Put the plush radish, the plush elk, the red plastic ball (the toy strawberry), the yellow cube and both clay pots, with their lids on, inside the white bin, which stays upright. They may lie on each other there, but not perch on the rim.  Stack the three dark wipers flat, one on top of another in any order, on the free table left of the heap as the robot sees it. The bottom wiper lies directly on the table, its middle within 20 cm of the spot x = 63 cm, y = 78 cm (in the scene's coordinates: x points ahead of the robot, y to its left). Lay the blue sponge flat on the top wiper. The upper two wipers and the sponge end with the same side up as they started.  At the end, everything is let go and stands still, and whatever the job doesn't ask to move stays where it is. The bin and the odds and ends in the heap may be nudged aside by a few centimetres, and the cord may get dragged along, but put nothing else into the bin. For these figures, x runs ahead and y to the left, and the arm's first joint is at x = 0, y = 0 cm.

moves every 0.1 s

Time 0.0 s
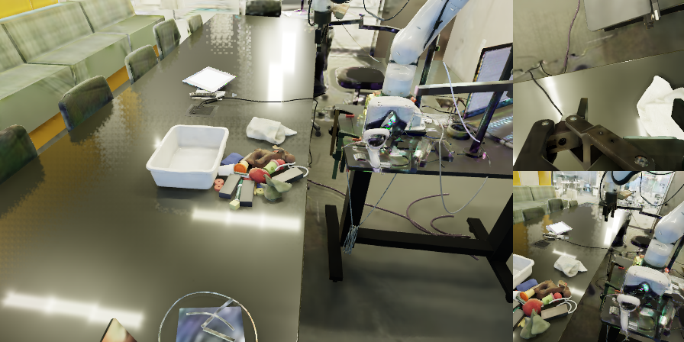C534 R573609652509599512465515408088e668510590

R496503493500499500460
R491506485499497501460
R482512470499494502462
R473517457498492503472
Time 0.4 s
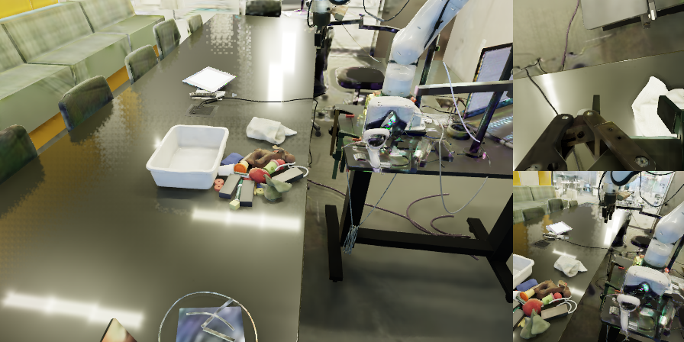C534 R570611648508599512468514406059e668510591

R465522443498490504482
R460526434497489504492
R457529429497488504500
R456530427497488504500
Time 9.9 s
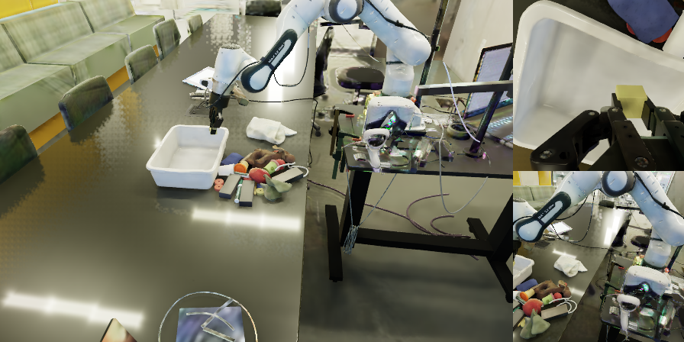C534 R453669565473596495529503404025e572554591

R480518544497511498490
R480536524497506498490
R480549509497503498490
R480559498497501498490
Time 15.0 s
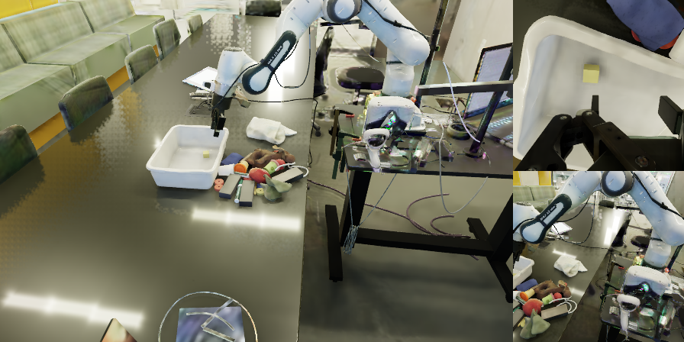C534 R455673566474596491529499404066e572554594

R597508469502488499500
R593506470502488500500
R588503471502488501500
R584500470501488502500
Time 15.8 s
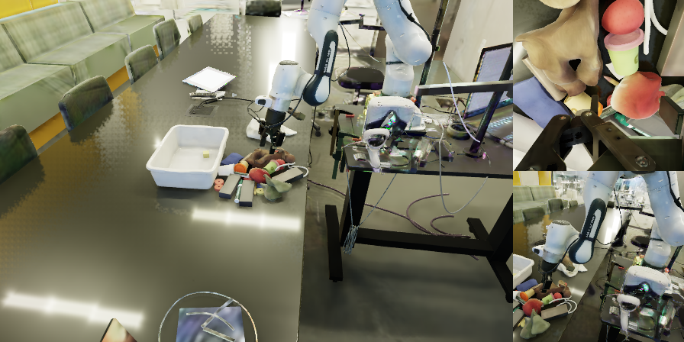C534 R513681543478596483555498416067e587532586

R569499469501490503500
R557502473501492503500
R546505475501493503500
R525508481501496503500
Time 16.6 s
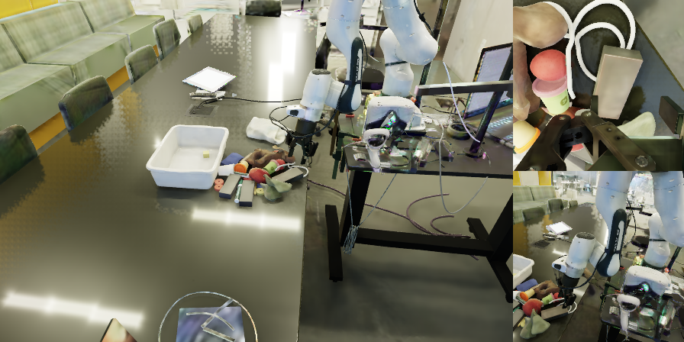C534 R539685533479596481565499424067e594529574

R483503496
R483503495
R484503494
R485503494
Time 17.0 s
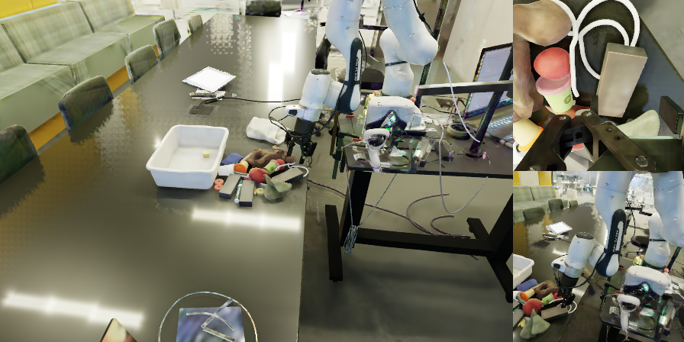C534 R538685534478596482564500423067e594530574

R489503495
R493503497
R497502499
hold
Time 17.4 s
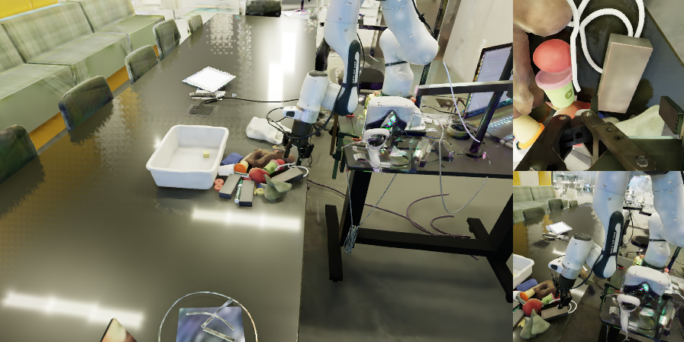C534 R535686532477596482563500423067e593531572

hold
R501498501
R501498500
R501498500
R501498500
R501498500
R501498500
R501498500
R501498500
R498503498500504500500
R496508496500508500500
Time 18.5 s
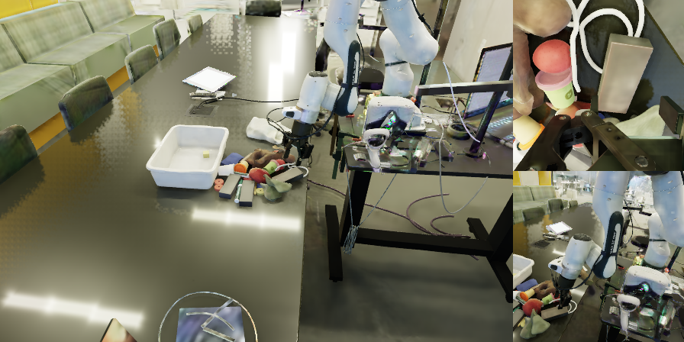C534 R534686532477596482562500422067e592532571

R491517493500513500500
R487526490500517500500
R484538489500514500500
R483548489500509500500
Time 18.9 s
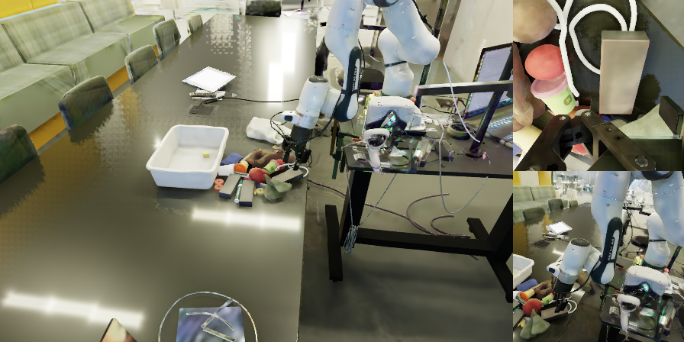C534 R533691529476596485552500414067e592535565

R483548493500505500500
R483545497
R484538498
R486533498
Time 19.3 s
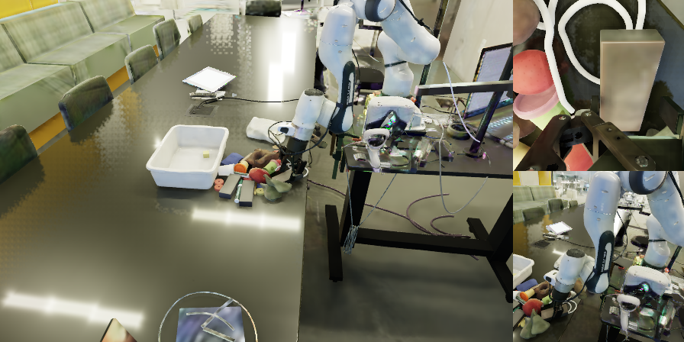C534 R530701528476596486550500414067e587544561

R491522499
R495514500
R497509501
R498506502
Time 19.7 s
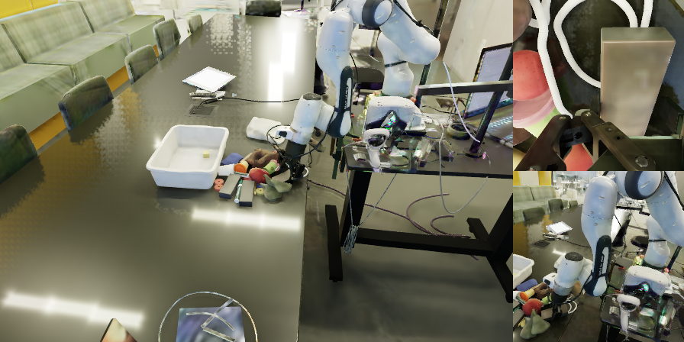C534 R529704527476596486550500413067e585548560

R498506502
R498506502
R498506502500502501460
R498506502500502501460
R499506501500501501460
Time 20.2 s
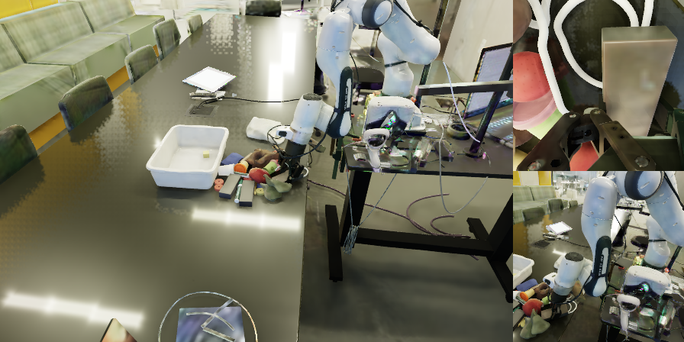C534 R528704527475596486548500412050e585548559

R499505501500500500460
R500504501501499500460
R500505501501499500460
R500505501501499500460
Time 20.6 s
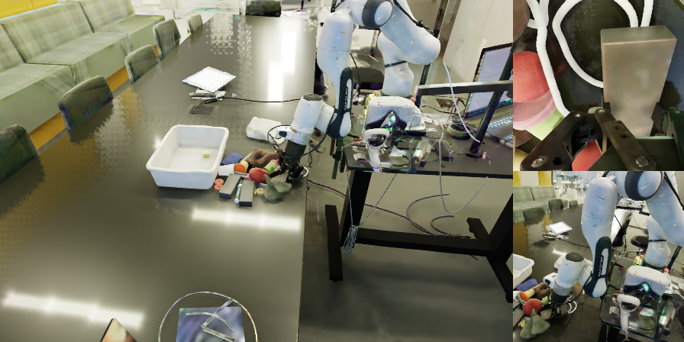C534 R528704527474596486548500412046e585548559

R500505501
R500505501
R500504501
R500504501
R500504502
R500504502
R500504502
R500504502
R501504501
R501504501
R501504501
R501504501
R501504501
R501504501
R501504501
R501504501
R501504501
R504496505
R507488508
R509473511
R512458514500498499490
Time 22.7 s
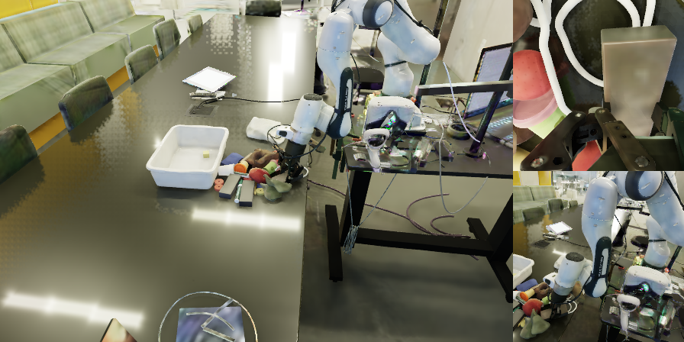C534 R528703528474595486549500413045e586547560

R510436510500497499490
R509417504500495499490
R500420480500493499490
R494429459500491498490
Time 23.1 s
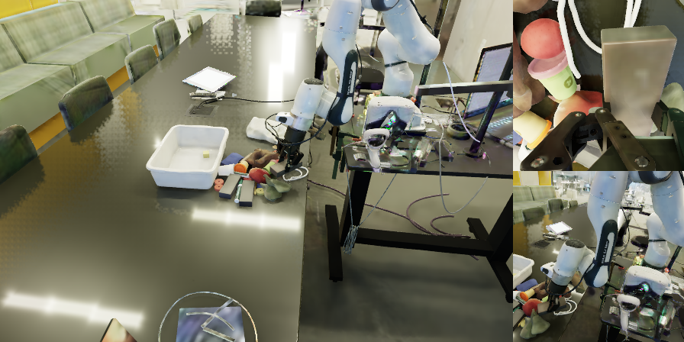C534 R526687525473595484552501414045e592536564

R486451440500491498490
R479472430500491499490
R471487425501492499490
R467496422501492500490
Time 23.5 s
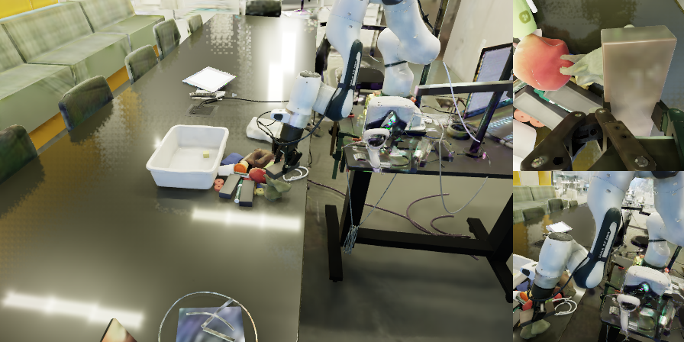C534 R520677504474595481559499419045e595534562

R463500419501493500490
R460502418501494500490
R458502418501494500490
R456501417500495500490
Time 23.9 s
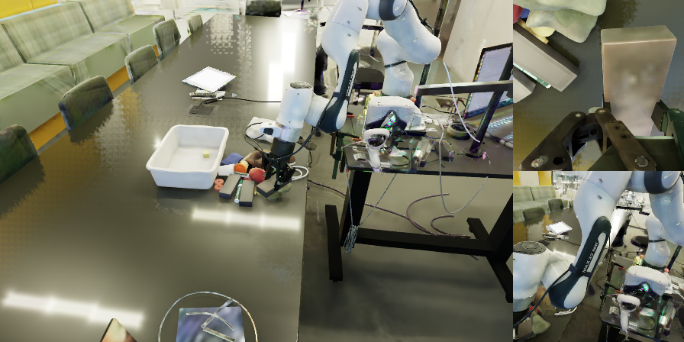C534 R512677479476595479565499424045e592545553

R458505425500495501490
R459509432501495501490
R463520448501496501490
R466527460
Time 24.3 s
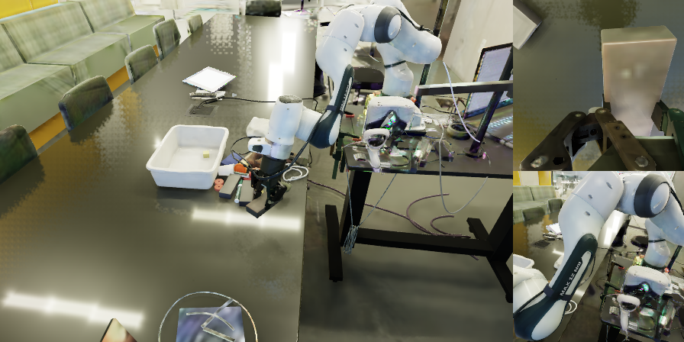C534 R504682459477595477568499427045e588561546

R470535474
R472539482
R475538487
R477536489
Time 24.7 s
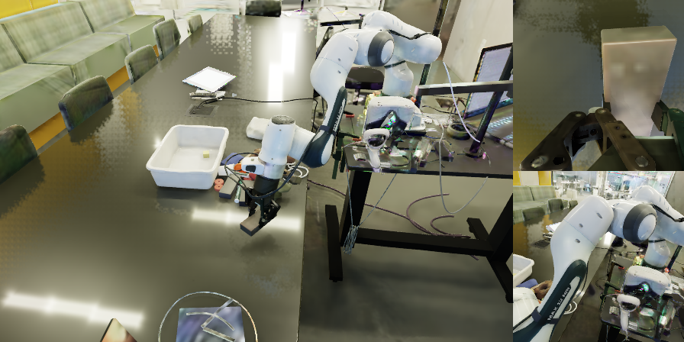C534 R500695454477595477569499428045e586578542

R480527491
R483519493
R485512495
R487507498
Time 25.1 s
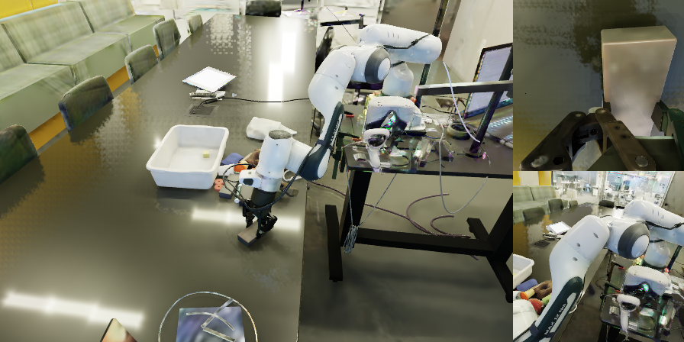C534 R498705451477594477569499428045e585590541

R488501499
R489496501
R492495503
R493495504
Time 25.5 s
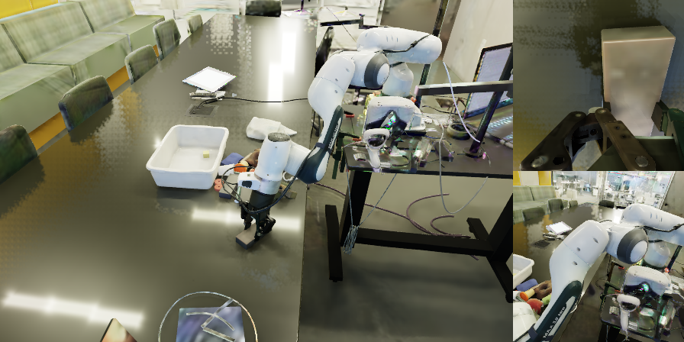C534 R497706450476594476569499428045e586594541

R494495504
R494495504
R494495504
R495495504
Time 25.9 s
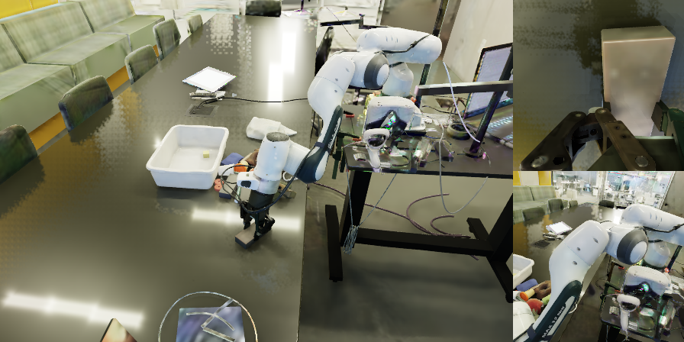C534 R496705451477595478569500428045e586595541

R496496503
R498497502
hold
hold
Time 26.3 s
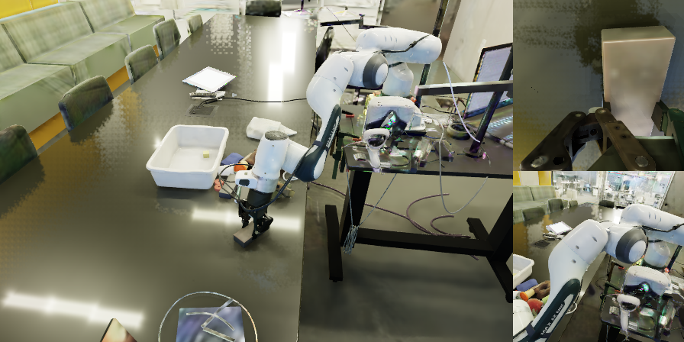C534 R495705452476595478569500428045e585595542

R501499499
hold
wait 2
R501499501500501500524
R501499501500501500524
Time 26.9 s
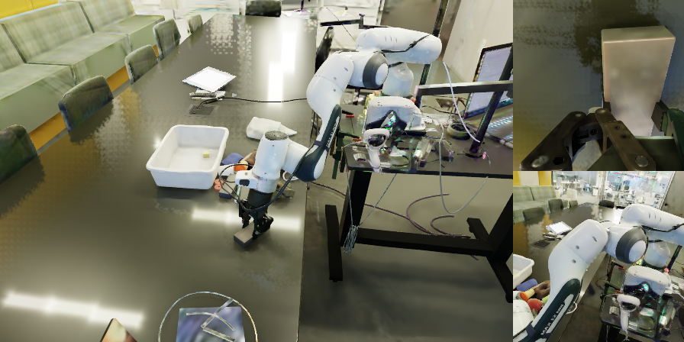C534 R495704451477595477569500428049e585595542

R501499501500500500524
R501499501500500500517
R501499501500500500507
hold
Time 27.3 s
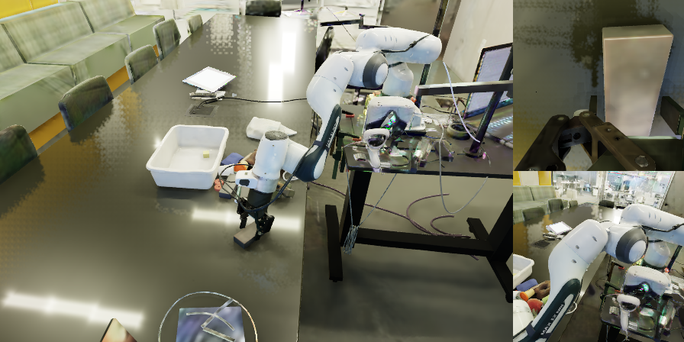C534 R495704451476595477569500427069e585595542

hold
hold
hold
hold
hold
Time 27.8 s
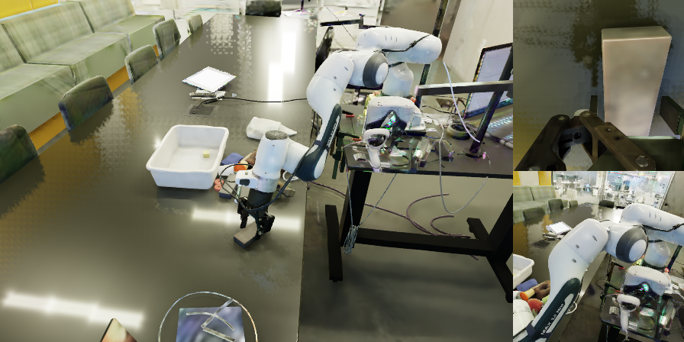C534 R496704451477595478569500427068e585594542

hold
R500492501
R500484501
R502469503
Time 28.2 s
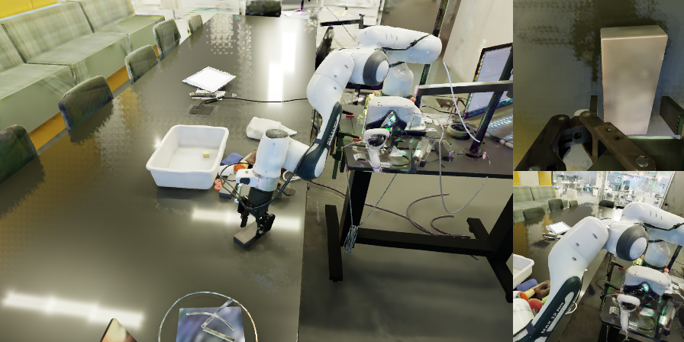C534 R496702451477595477569500427068e585591542

R504456506
R504454522499494501500
R504456537498488501500
R503470558496478502500
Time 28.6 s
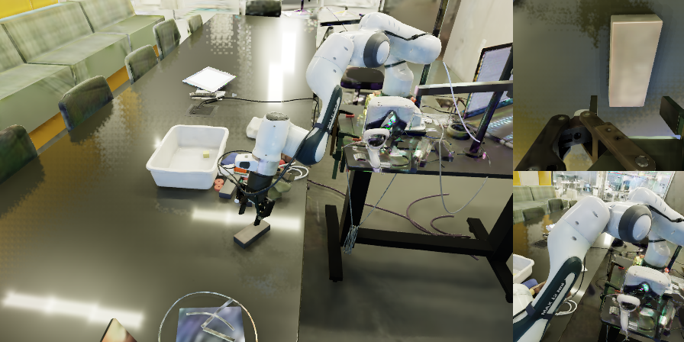C534 R494690456476594474573500431068e582577547

R503481572494470502500
R502489581492464503500
R501491584491462504500
R499491578490462505500
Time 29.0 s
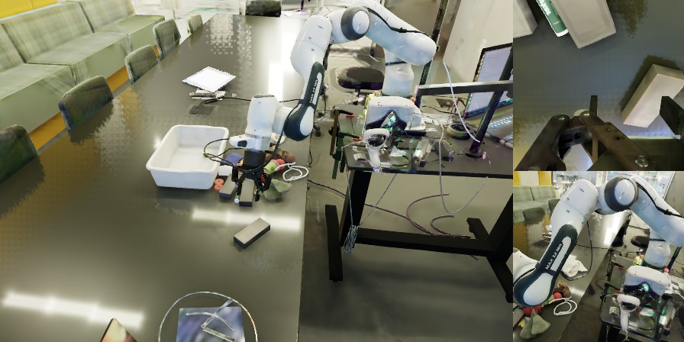C534 R493687480486591462591497459068e572566570

R497491571489463506500
R497495553490469505500
R496501537491474504500
R494509517493483503500
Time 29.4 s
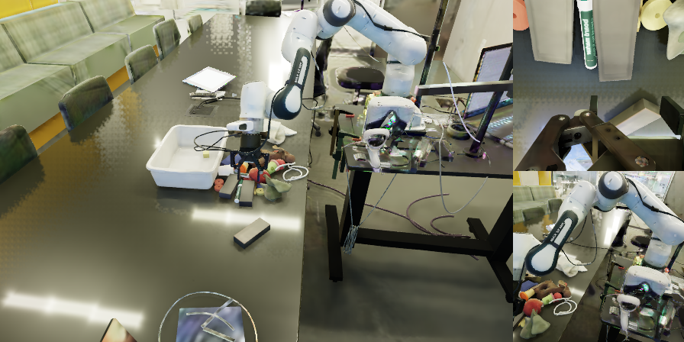C534 R493685499496588452599499489068e568565595

R492516503495491502500
R491515496497496501500
R489511495
R485506496
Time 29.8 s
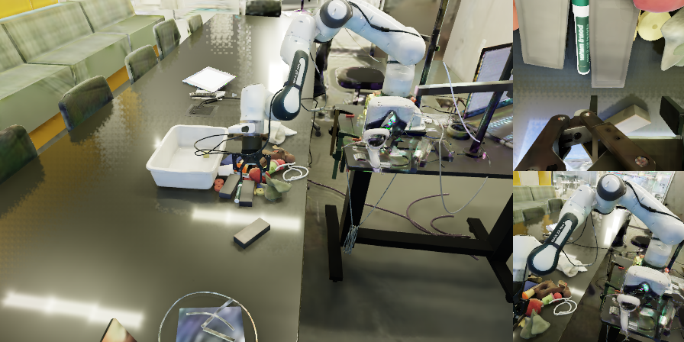C534 R496688499499587450600499495068e567568598

R482504498
R482504499
R483504500
R485502500
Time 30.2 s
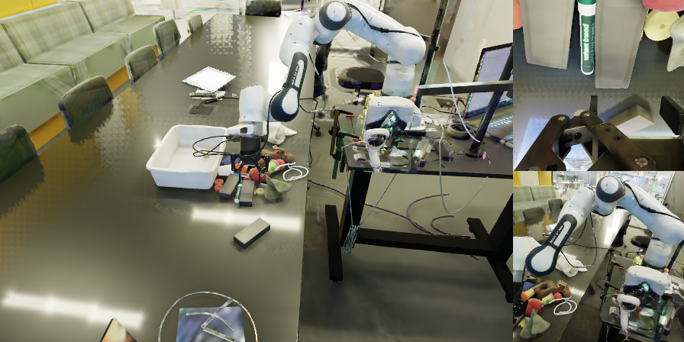C534 R494689499498586449600499496068e566571598

R488500500
R492498500
R496497500
R500497500
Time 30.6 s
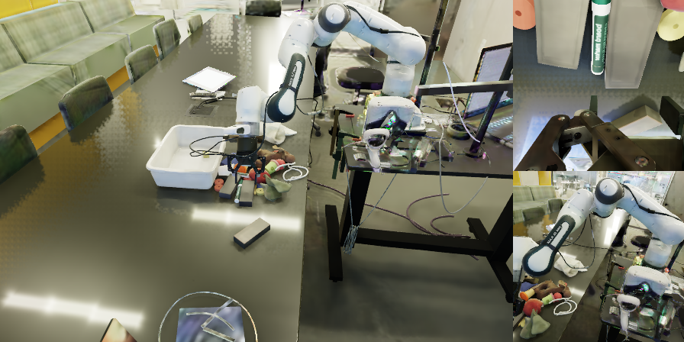C534 R491689499497586449600500495068e566572597

R502498501
R502499501
R502499501
R502499501
R502499501
R502499501
R502499501
R502499501
R502499501
R501505497
R499511493
R496521486
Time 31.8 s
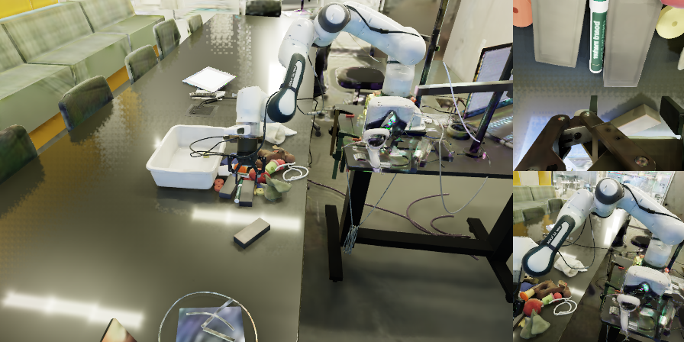C534 R492689498498586449600500495068e566573596

R493531481
R491537478
R489540477
R489537481
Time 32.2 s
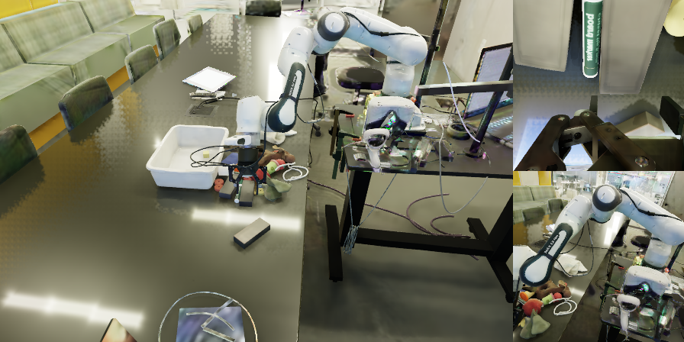C534 R493697492499586449600499496068e565579591

R488532485
R487527488
R487524490
R491517498
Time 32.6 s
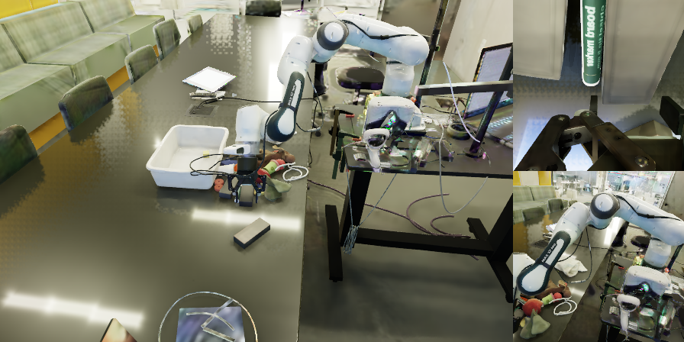C534 R492703488499586449600499496068e565585587

R495512507
R496508509
R495506508
R496505506
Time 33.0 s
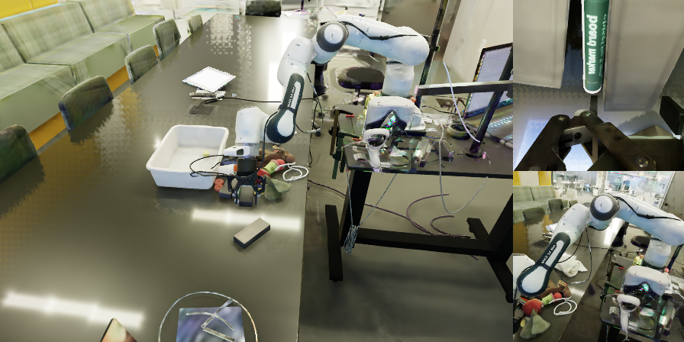C534 R491705489499586449600499495068e565587587

R497505504
R497505504
R497505504
R497504503500501501460
R497503502499501501460
